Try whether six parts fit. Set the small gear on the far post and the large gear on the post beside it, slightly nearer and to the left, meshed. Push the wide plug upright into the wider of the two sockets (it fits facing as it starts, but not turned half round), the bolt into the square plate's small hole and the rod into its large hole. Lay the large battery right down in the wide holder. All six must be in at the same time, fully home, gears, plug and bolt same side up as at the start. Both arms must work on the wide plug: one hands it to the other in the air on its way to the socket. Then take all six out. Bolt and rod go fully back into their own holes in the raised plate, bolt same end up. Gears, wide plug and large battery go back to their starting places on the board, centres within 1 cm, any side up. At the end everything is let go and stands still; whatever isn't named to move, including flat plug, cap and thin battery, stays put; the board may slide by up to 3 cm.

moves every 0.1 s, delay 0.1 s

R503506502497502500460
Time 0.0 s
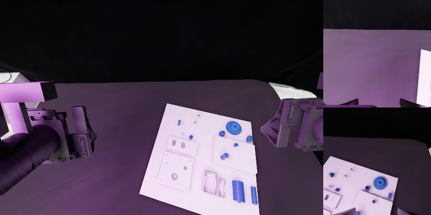C557 R574582287497567574600498505074 L451581282495566575600502504074

R505513504495503501460
R510526508489506502467
R513540510484509503489
R513538508484509503509
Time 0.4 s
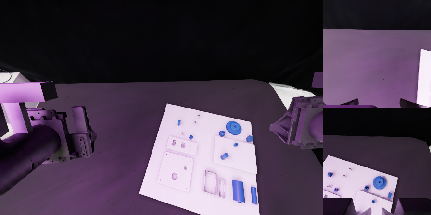C557 R576586289499571570600499502030 L451581282495566575600502504074

R512541506483509503500
R513540505482510503500
R513537506483510503500
R514542504482510503500
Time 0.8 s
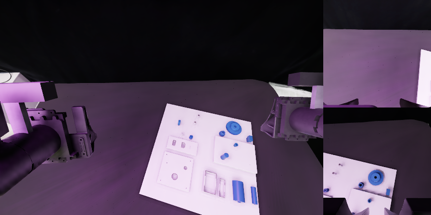C557 R579598293502581558600501494027 L451581282495566575600502504074

R515545502481511503500
R514542502482511503500
R513540501483510502500
R511535499484509502500
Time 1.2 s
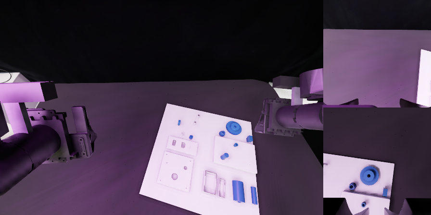C557 R583610296504590544599502486027 L451581282495566575600502504074

R510530499486508501500
R509526498488507501500
R508523496489506501500
R507519495491506501500
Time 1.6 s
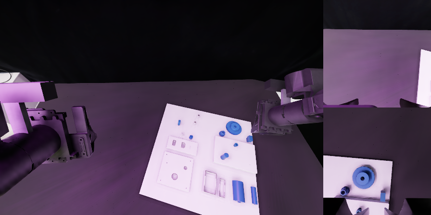C557 R585617298505593536598502480027 L451581282495566575600502504074

R506517495492505500500
R506516495492505500500
R506516495492504500500
R506517495492504500500
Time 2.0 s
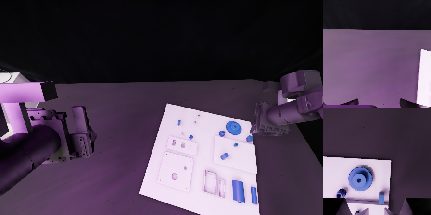C557 R586620299505595532597502478027 L451581282495566575600502504074

R506517494491504500500
R505514494492504500500
R504511494493504500500
R504509493495503500500
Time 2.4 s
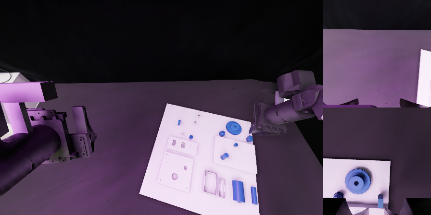C557 R587622299505596529597502476027 L451581282495566575600502504074

R504508492495503499500
R504509492495503499500
R503509492495502499500
R503508493495502500500
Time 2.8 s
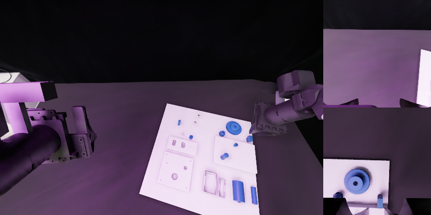C557 R587622299506596528597501475027 L451581282495566575600502504074

R502507494496501500500
R501504496
hold
hold
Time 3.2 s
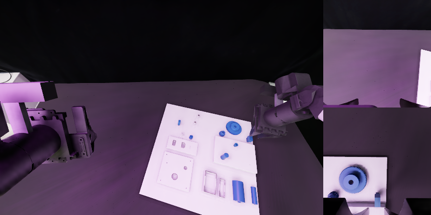C557 R588624297506597524597500474027 L451581282495566575600502504074

hold
R500505501
R501511502500501500500
R501515503
R501519504
R501518503
R502516504
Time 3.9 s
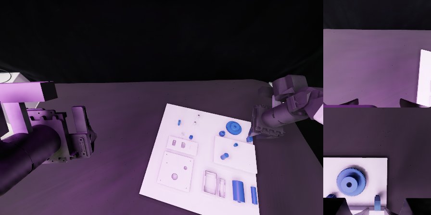C557 R588628298506597523596500473027 L451581282495566575600502504074

R502513504502501500500
R502512504
R502511504
R501511504
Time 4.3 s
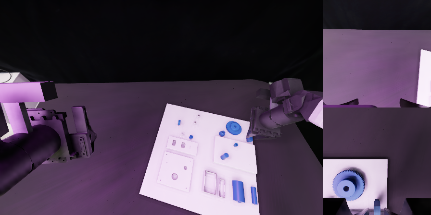C557 R588630298506597524596500473027 L451581282495566575600502504074

R501510504
R501508502
R501506501
R501505501
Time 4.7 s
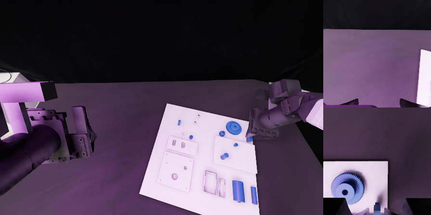C557 R588631299507597524596500472027 L451581282495566575600502504074

R501505500
R500505500
R500504500
R500503500
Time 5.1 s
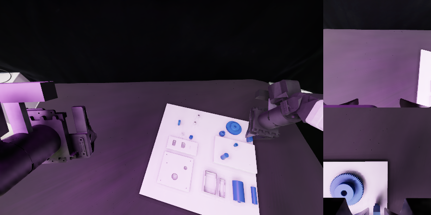C557 R589632299507597524596500472027 L451581282495566575600502504074

hold
hold
hold
hold
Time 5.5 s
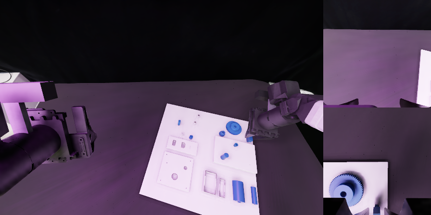C557 R589632299507597525596500472027 L451581282495566575600502504074

R500500500500500500474
R500500500500500500474
R500500500500500500486
R500500500499500500492
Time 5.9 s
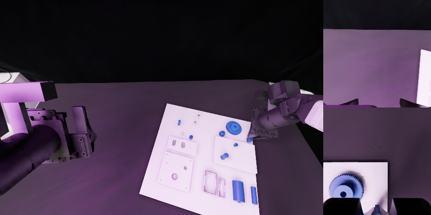C557 R589632299507597525596500472009 L451581282495566575600502504074

R500500500500500500492
R500500500500500500492
R500491501501500500492 L506498498503500500460
R500483502503500500492 L513496495506501500460
R496473501503500500492 L525503493507501499468
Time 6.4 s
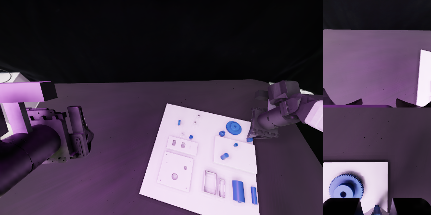C557 R589632299507597525596500472009 L452580282496564577600502503038

R492464500503499500492 L534514492507501499489
R491460500504499500492 L530521495504499499509
R482458500505498500492 L529524497504498499500
R471460498505497500492 L529522499506497498500
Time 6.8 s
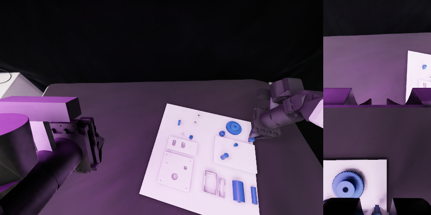C557 R588627298507597524596501471009 L464583279502559581600502497027

R463464496504496500492 L529519498507497498500
R458470495503496500492 L532521499507497498500
R458475494503497500492 L530522501506496499500
R457479494504497500492 L530526501505496499500
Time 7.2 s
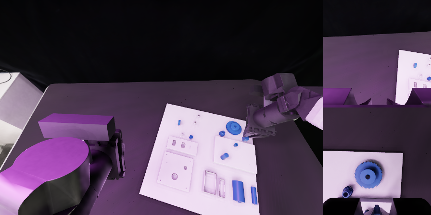C557 R576623296505597524597501477009 L476589278505554584600501494027

R468480496504498500492 L520522502504495500500
R467484495503498500492 L520522502504495500500
R465489492501499500492 L523522501505495500500
R459492490500498499492 L529524498506497500500
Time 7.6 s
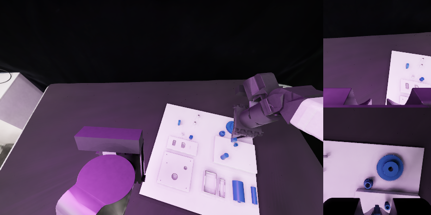C557 R565622295504597525598501480009 L486593277505549587600501493027

R467492492 L521521499504497500500
R466493492501498500492 L519520499504496500500
R466493493 L523519500506496499500
R460494493501499500492 L529523498507497499500
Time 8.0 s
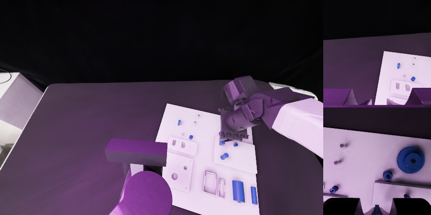C557 R554622292504597525599501483009 L495597277507544590600501492027

R468494495 L521523497504498500500
R466494495501498500492 L520521498505497500500
R467495496501498500492 L524518499507496499500
R464495496 L529521498507497499500
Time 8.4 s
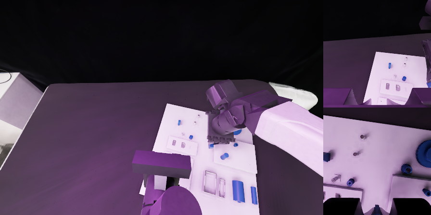C557 R543623290503597524599500486009 L505602276509539592600501490027

R467495496 L534526495506499500500
R474494497501499500492 L531525496507498499500
R484494499 L529522498508497498500
R491493501 L528520499507497498500
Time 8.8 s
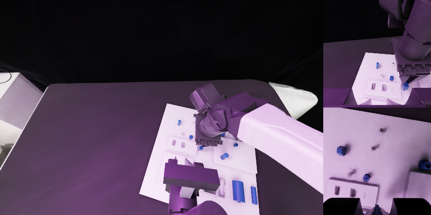C557 R534623288502597524599500488009 L518609274512533594599503486027

R495493501 L524518501506497498500
R495493500 L520515503505497498500
R495493500 L516507504505497498500
R494493500 L514503505504497497500
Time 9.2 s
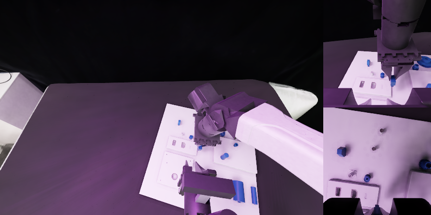C557 R534623289503597524599500487009 L525615273512530595599504487027

R494493500 L513502506503497498500
R495494500 L511505506502498499500
R498496500 L509509504
R501498500 L507510502
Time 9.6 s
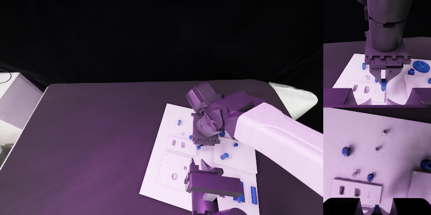C557 R533622289503597525599500488009 L530614275512527596599501488027

R501498500 L505509501
L505508502
L506509502
L505509502
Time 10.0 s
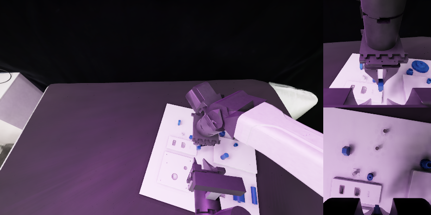C557 R533622288503597525599500488009 L532615276512526596599501488027

L502509501
L500507500
L499506500
L499506500
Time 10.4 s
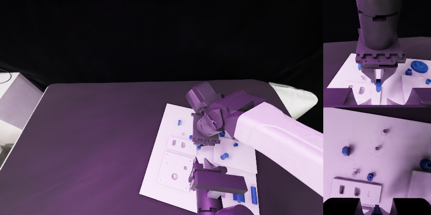C557 R533622288503597525599500488009 L532616276511526596599501488027

L499506500
L499506500
L500504499
hold
hold
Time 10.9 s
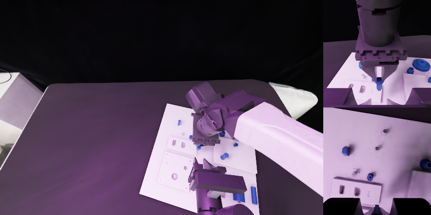C557 R533622288503597525599500488009 L532618276510527596599503489027

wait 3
L501502506
L501504513
L502505517
L502505517
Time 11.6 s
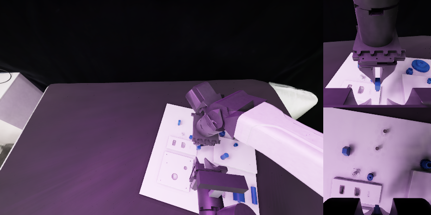C557 R533622288503597525599500488009 L533618278510526596599502489027

L501503516
L502502513499503500500
L503502511499503500500
L503503510499503500500
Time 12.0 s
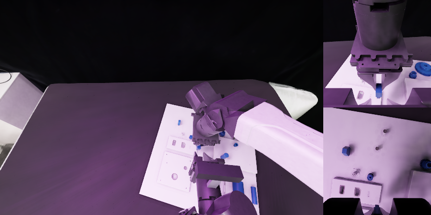C557 R533622288503597525599500488009 L533619282509527596600501490027

L503503510499503500500
L502504510499503501500
L501503508
L501502505
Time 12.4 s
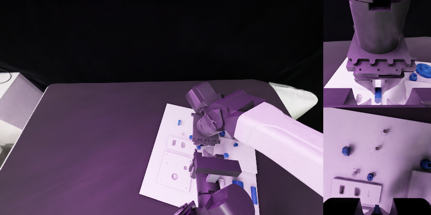C557 R533622288503597525599500488009 L534620284510527596599500490027

L501501503
L501501502
L500501502
L500501502
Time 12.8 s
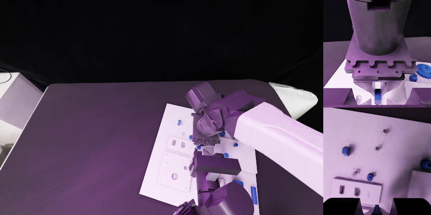C557 R533622288503597525599500488009 L534620285511527596599501489027

L500501502
hold
hold
hold
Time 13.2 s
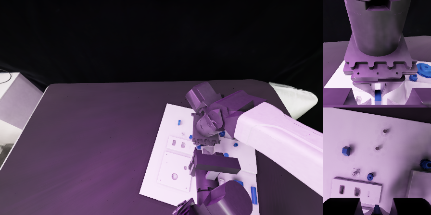C557 R533622288503597525599500488009 L534620285512528595599501487027

hold
L499500500500500500473
L499501500500500500473
L500500500500500499487
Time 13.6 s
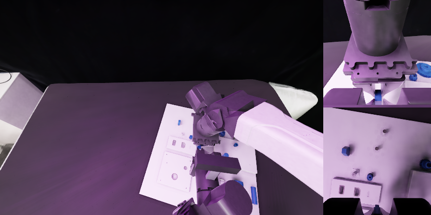C557 R533622289504597525599499488009 L534620285512528595599502487009

L501500499500500499492
L501500499500500499492
L500501499500500499492
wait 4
R499499500500499501517
R499499500500499501517
R499499500500499501516
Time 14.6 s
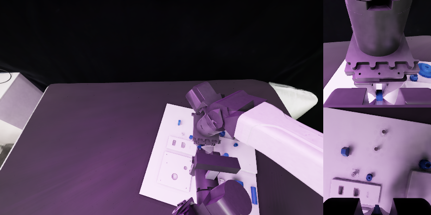C557 R533622289503597525599500488028 L534620286512527596599500487009

R500498500 L499502499
R501491499501500500500 L497504498
R501484499 L497504498
R506474497502500500500 L497504499
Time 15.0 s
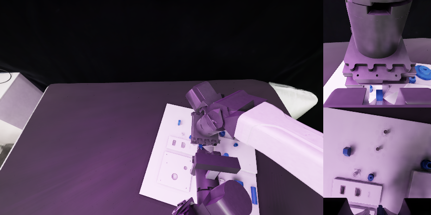C557 R533621289502597526599501488025 L534620286512526596599499487009

R512467493 L497502499
R526473487499501500524 L498502499
R539483482496501499524 L498502499
R544494480493501498512 L498502499
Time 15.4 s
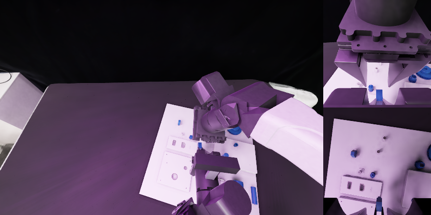C557 R536610289498595531599506487052 L534620285512527596599500487009

R547504475491501497500 L496498501500501502492
R545509473490499497500 L494493503500502502492
R546509471490498498500 L492489505500503502492
R534507478492498498500 L493486505
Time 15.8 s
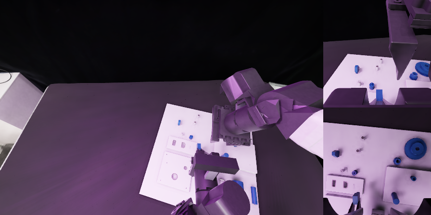C557 R550609285500596527598504483048 L533622285513529595599502486009

R532507475491498498500 L487486509500505504492
R531508470491498499500 L482488512498508507492
R530510467490498499500 L479491513497509508492
R524513458489499500500 L481495511497509508492
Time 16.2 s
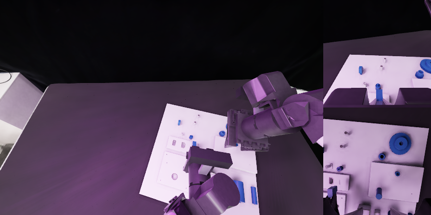C557 R560609280500597523598504482048 L527621289514533593598507483009

R513516454488500500500 L487497508497510508492
R506519450487499500500 L491499505498510507492
R502521453487500500500 L494502503499507505492
R500521459489501500500 L497503502500505503492
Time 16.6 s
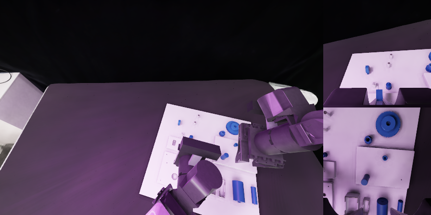C557 R564613268500599515598503481048 L522624291518538591596514475009

R499521463490501500500 L501503501500503502492
R497518469491501500500 L502503502
R497515475493501500500 L501504503
R498513481494502500500 L501504503501501501492
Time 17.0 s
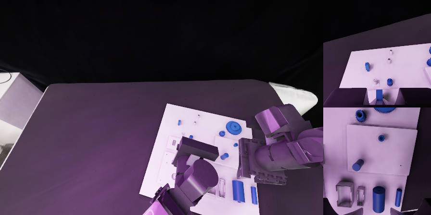C557 R563617260500600508598502480048 L522626290519540590595516473009

R498512483495502500500 L501502503
R499511485495502500500 L502499504
R499511485495501500500 L502498504
R499511485495501500500 L502498504
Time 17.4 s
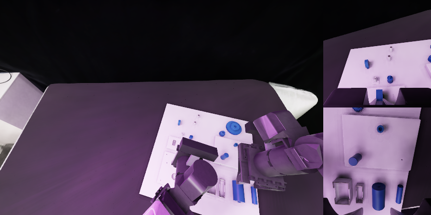C557 R563619257499600506598502479048 L522628290518541589595517473009

R499512485495501499500 L502498504
R499511486495501499500 L502498504
R499509488496501499500 L502497504
R500507491496500499500 L502496504
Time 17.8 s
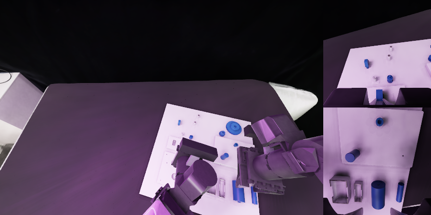C557 R563620255499600504598502478048 L522628290518541589595517473009

R500506491497500499500 L502496504
R500506492497500499500 L502496504
R500506492497500499500 L501497503
R500505493497500499500 L501498502
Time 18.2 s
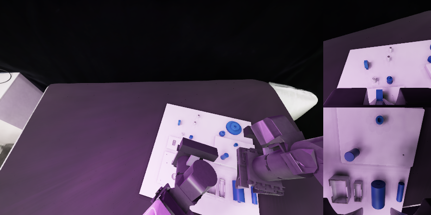C557 R563621254499600503598501479048 L522628290519540590595516473009

R501503495 L500499502
R501502497
R501502498
hold
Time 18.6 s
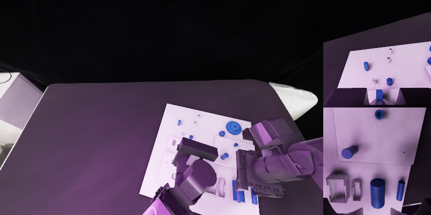C557 R563622253499600502598501478048 L522628291519539590595516473009

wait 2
R501506500 L500501499
R502512500 L500502499499501500492
R502521501 L500503499
R502526503 L500504499
R502523505 L499505499
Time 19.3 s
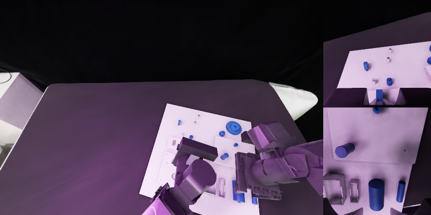C557 R563626251500600499598500478048 L522628291520539590595516472009

R502517507 L499505498499500501492
R501512509 L499505498
R501508508 L499505499
R501506506 L500506499
